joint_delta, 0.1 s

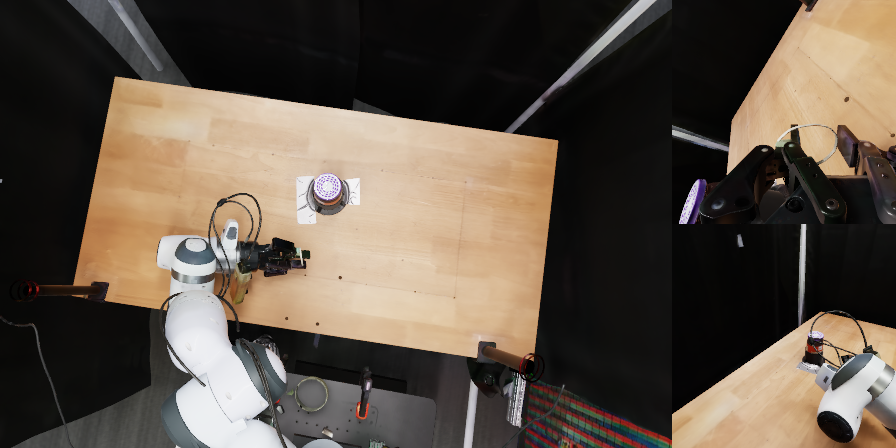R joints 44 47 -4 -102 -52 90 33, 484 138 78, 14 -95 -28, -55 16 -82, 41. Camera 423 47 1582, 11 2 -99, 18 -98 0

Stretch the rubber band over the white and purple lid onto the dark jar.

R462497543499470481121499
